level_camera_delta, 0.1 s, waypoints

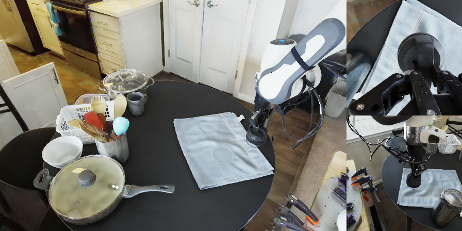R 323 627 677, 2 100 0, -76 1 -65, 20. Camera 823, -1 64 77, 100 1 0

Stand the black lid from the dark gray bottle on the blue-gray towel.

R495554492501500502480
